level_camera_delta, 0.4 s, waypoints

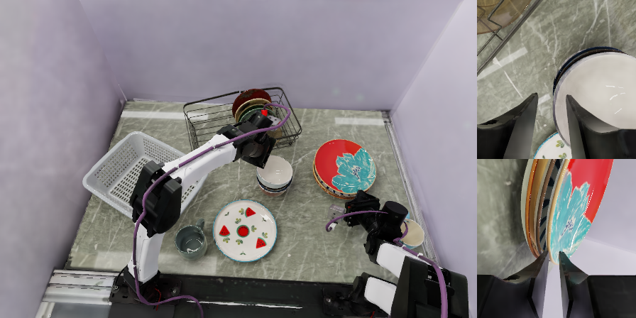R 388 835 413, -21 44 87, -6 -90 43, 14. L 63 783 516, 35 81 46, 85 -7 -52, 36. Camera 903, -1 83 55, 100 1 0

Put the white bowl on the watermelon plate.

R500498501501501500501 L500497500501501500496
